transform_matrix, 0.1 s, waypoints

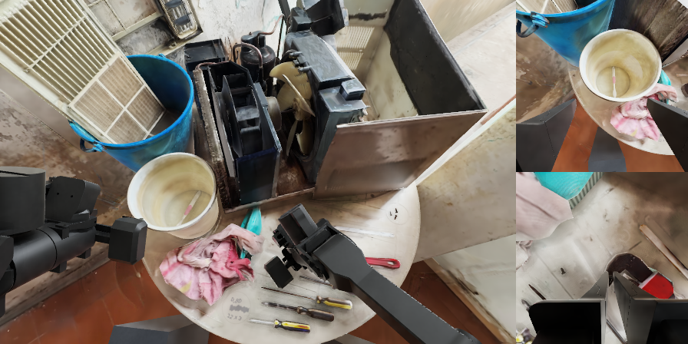R 284 -58 52, 21 17 -96, 68 -73 1, 4. L 264 287 294, 55 -5 -84, -9 -100 0, 85. Camera 158 24 728, 45 4 -89, 9 -100 0
right matrix: 0.705 0.679 0.205 0.284 0.657 -0.734 0.175 -0.058 0.269 0.012 -0.963 0.052; gripper: 0.004
left matrix: 0.833 -0.094 0.545 0.264 -0.078 -0.996 -0.053 0.287 0.548 0.002 -0.837 0.294; gripper: 0.085

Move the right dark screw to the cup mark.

right matrix: 0.874 0.396 0.281 0.317 0.387 -0.918 0.088 -0.140 0.293 0.032 -0.956 0.060; gripper: 0.000
left matrix: 0.834 -0.091 0.545 0.264 -0.076 -0.996 -0.050 0.287 0.547 0.000 -0.837 0.293; gripper: 0.086
